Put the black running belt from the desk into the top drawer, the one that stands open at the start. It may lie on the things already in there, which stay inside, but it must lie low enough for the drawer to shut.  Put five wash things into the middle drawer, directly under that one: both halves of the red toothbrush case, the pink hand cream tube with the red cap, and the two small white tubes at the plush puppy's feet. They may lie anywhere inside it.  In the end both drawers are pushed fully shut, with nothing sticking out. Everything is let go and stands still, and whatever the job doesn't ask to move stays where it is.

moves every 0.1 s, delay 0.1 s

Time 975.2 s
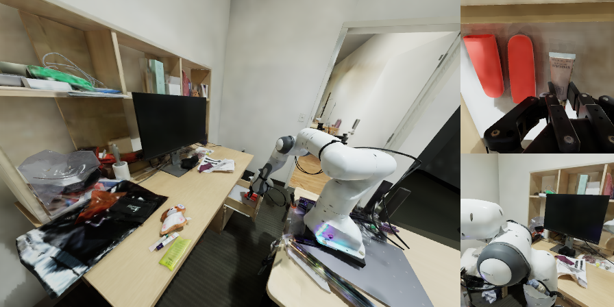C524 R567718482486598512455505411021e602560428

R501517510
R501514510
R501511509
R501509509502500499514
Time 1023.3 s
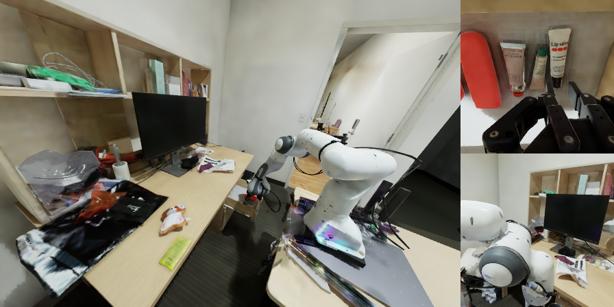C524 R560721470481598504457496410025e601561428

hold
hold
hold
R498499499
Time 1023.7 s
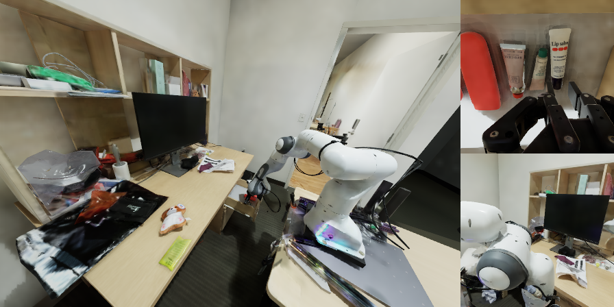C524 R560722470480598504457495410025e602561428

hold
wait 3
R502475499
R504450498
R507427496
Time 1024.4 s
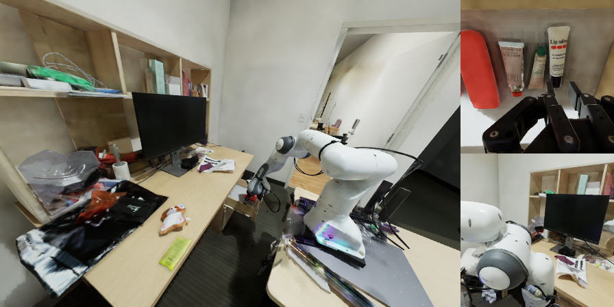C524 R559720471480598504457495410025e602559428

R510410494
R512426490499502499475
R528434479498503496475
R543444469498503493478
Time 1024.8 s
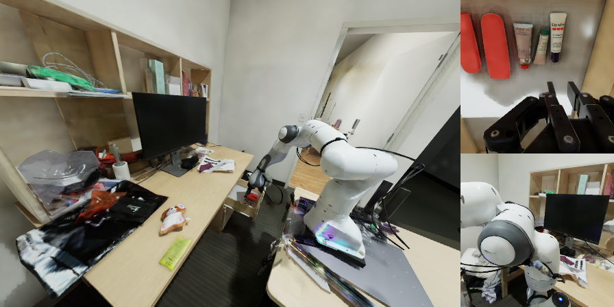C524 R559702473480598505459496409018e602543430

R553459464499504491487
R556468465500504490500
R553475468501504490500
R549479470501504490500
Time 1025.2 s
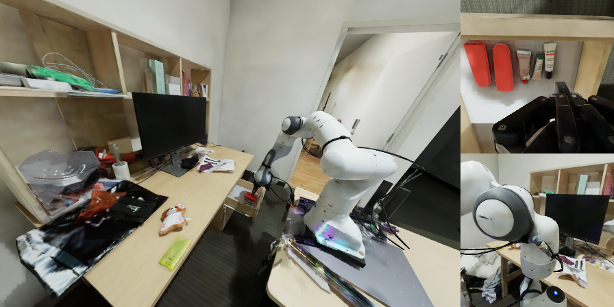C524 R572694465487599503459497409000e602530429

R547480472501504490500
R547481474502504490500
R546486476502505490500
R546492477503505490500
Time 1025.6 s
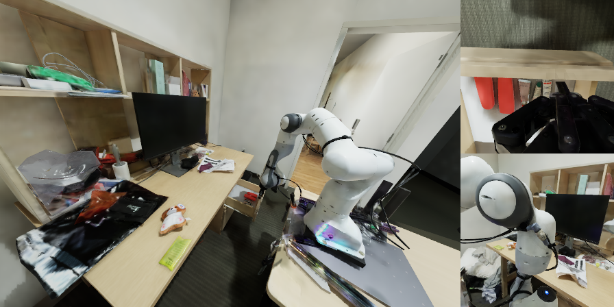C524 R586692457497600502460501408000e598525427

R538495481503505492500
R524509487503505495500
R511524494503505498500
R505526499503505499500
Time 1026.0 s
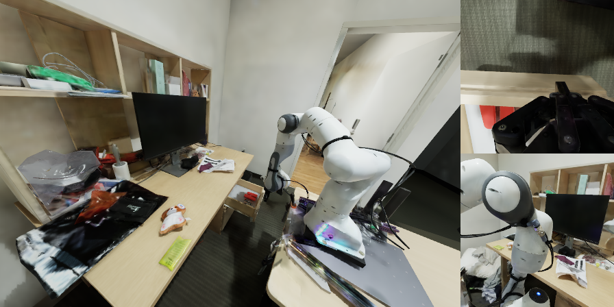C524 R596693451505600502460504408000e594526426

R502536503504505500500
R501542506504505500500
R500536507504504501500
R497538509505504501500
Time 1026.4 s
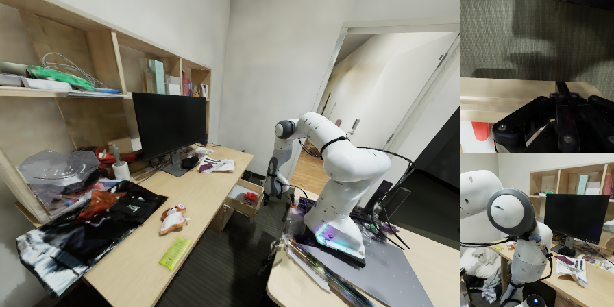C524 R596703449505600501460503409000e593535427

R493539510505505502500
R487529512505505503500
R482519514505505503500
R477510516506505504500
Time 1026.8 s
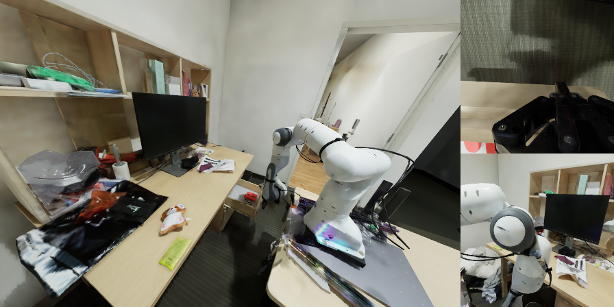C524 R594713450504600503460504409000e593545427

R474503518506505505500
R467501520507504507500
R458500522509503510500
R450500524510503512500
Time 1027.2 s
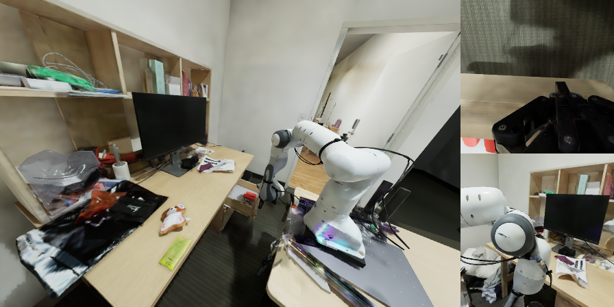C524 R587714453500600506460505409000e592548427

R446501525511503514500
R445501524510503514500
R445501524510503515500
R446501525510502515500
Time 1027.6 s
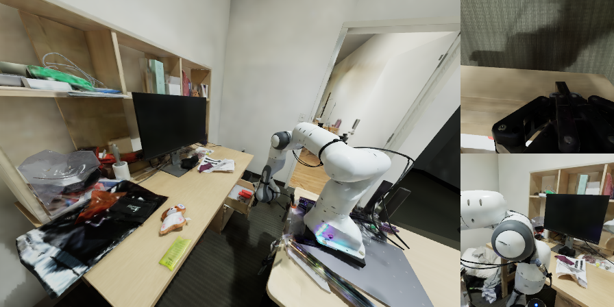C524 R574715458490599513460508409000e591551427

R446501525510501515500
R446500525510501515500
R445500525511501515500
R445500524511501515500
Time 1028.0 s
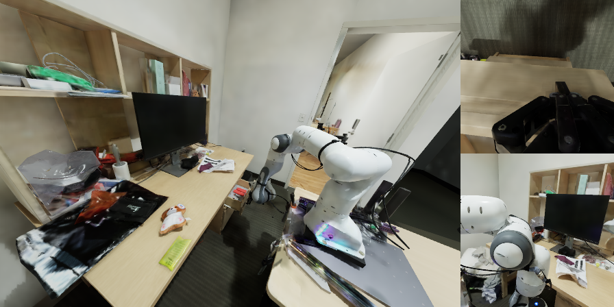C524 R560715463479596520459510409000e592557426

R444500524511500515500
R444500524510500515500
R445500525510500515500
R452499524509501514500
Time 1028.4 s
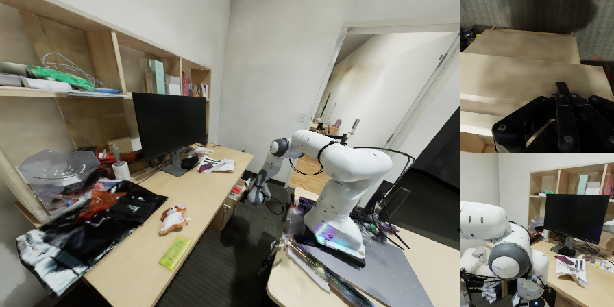C524 R546715468468591527460513409000e592564425

R459499522508502512500
R466499520506502509500
R469499518505502508500
R474498516504502506500
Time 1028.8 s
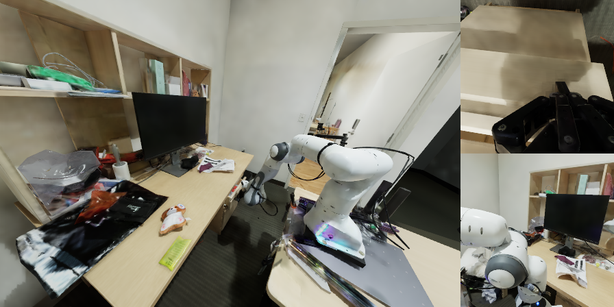C524 R535716473460586531459514410000e593570423

R477498515503502505500
R480498513502502504500
R482498512502501503500
R483498512
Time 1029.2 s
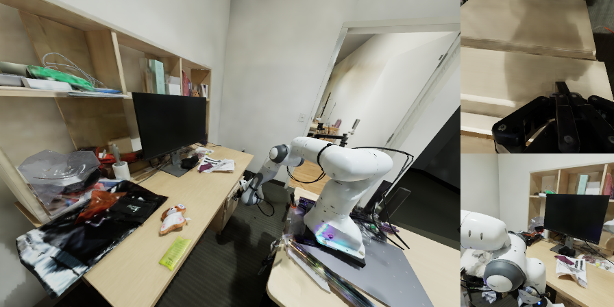C524 R530716476458585533458514410000e593574421

R484498511
R486498510
R486498509
R486498509
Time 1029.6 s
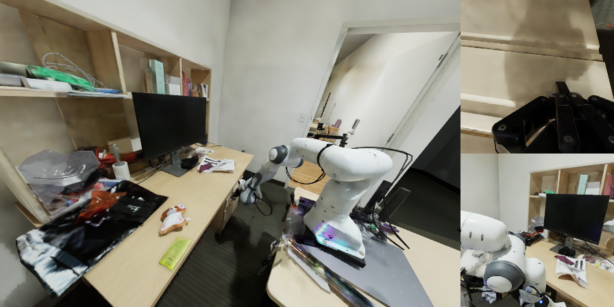C524 R527716477457584533459514410000e592575420

R487498508
R488497508
R488496507
R488496507
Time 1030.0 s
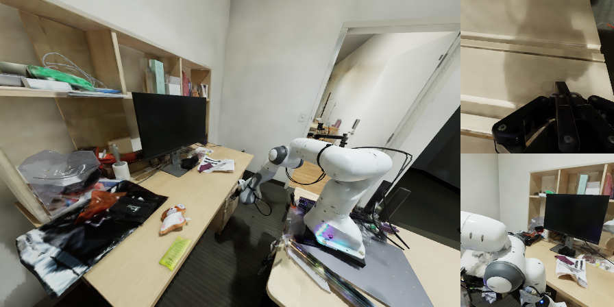C524 R526716478458584533459514410000e592576420

R488496507501502502500
R488496507501502502500
R488495507501502502500
R488495507501502502500
R488495506502502502500
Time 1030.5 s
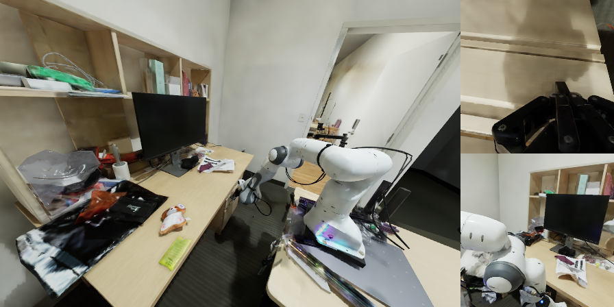C524 R527717478458585533459514410000e592576420

R501495500501502502540
R514494494501502502540
R524494489501502501540
R526494488501502501540
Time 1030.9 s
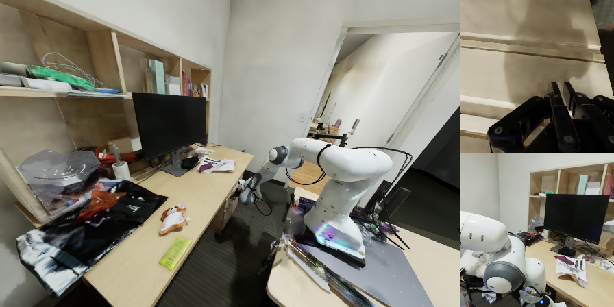C524 R527717477458584533458514410016e592576420

R529491486499501499540
R526487487498500497540
R524483488497500497540
R521481489497500496540
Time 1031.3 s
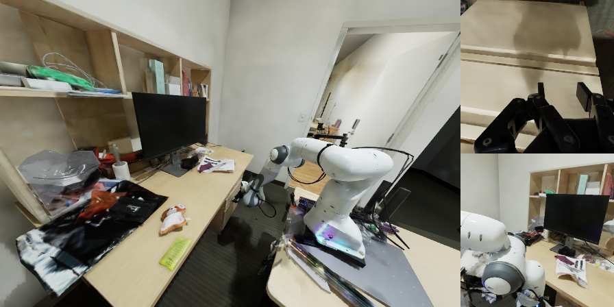C524 R534718474459585533458515410051e594574421

R520482490497500497531
R519484491497501497522
R518485492497501497514
R517487492497502497505
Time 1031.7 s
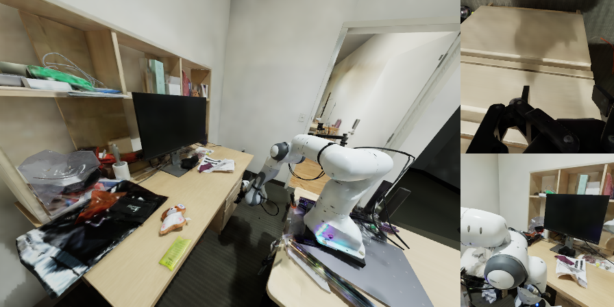C524 R538715472461587531460514409085e594569423

R517487492497502497500
R516488493497502497500
R514489494498503498500
R512490496498503499500
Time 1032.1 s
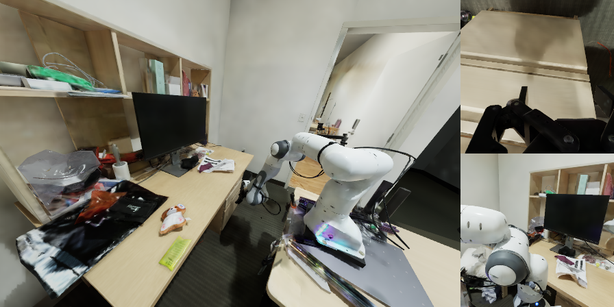C524 R540714471462588529461514409087e594566424

R510491497499503499500
R509492498499503499500
R508492499499503499500
R508492499499503499500
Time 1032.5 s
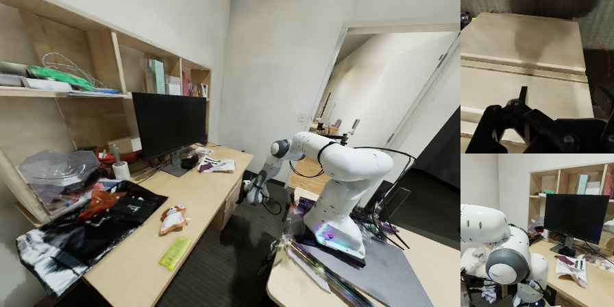C524 R541714470463588529461513409087e594565425

R507492500499503499500
R504493500
R502496499
R500498499
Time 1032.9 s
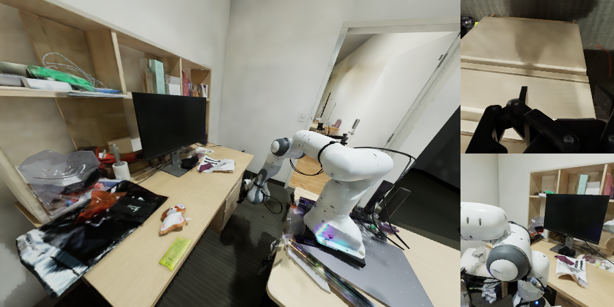C524 R543712470464589529459513409087e594563425

hold
R498502500
R498502501
R499502501
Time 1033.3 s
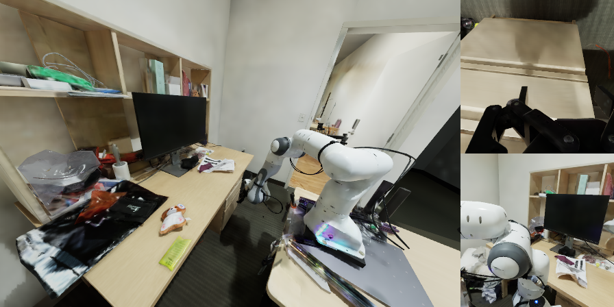C524 R543711470465589528459513410087e593562426

R499502502
R500502502
R500502502
R499502502
R499502502
R499502502
R499502501
R499502500
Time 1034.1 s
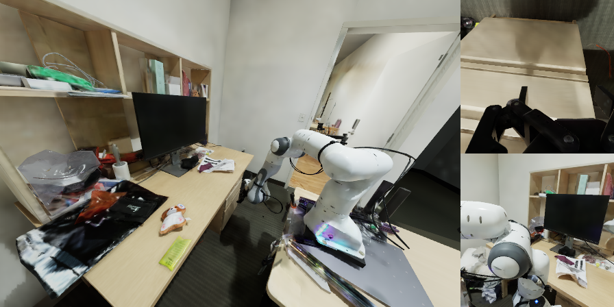C524 R543711470465589529459513410087e593562425

R499502500
R499502500
R499502500
hold
hold
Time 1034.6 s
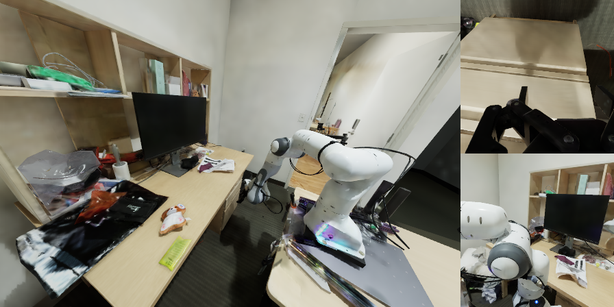C524 R543712470465589529459513410087e593562425

hold
hold
hold
hold
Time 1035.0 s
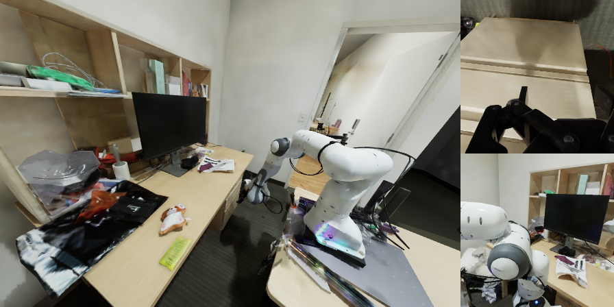C524 R543712470465589529459513410087e593563425

hold
hold
hold
hold
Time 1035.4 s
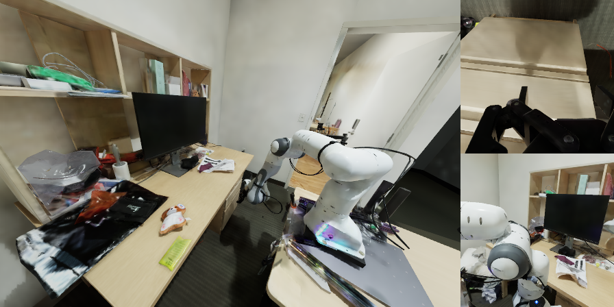C524 R543712470464589529459513410087e593563425

hold
hold
hold
hold
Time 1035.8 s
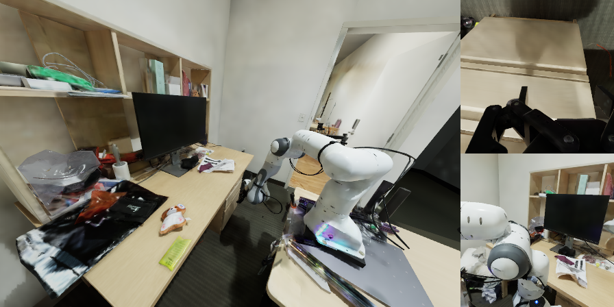C524 R542712470464589529459513410087e593563425

done
